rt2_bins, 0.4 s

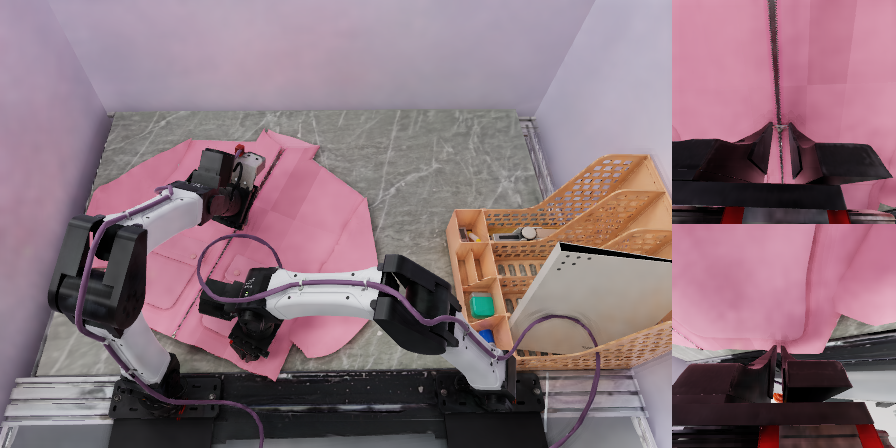R 80 158 28, 5 14 -99, -44 -89 -15, 7. L 376 195 55, 53 -21 -82, -42 -91 -4, 25. Camera -177 8 937, 52 -3 -86, -2 -100 2

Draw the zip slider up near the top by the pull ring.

0 128 128 128 128 128 128 255 88 147 127 133 139 129 255
